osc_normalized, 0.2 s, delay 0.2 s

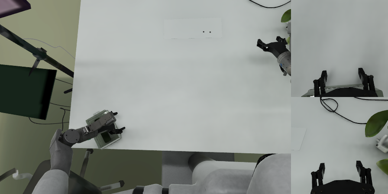R 576 -242 109, 80 10 -59, 13 -99 1, 72. L 219 425 40, 34 -58 -74, -86 -51 0, 72. Camera 143 191 991, 20 11 -97, 2 -99 -11

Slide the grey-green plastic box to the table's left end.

[0.000, 0.000, 0.000, 0.000, 0.000, 0.000, -1.00, -0.080, 0.145, -0.001, 0.001, 0.009, 0.037, -1.00]
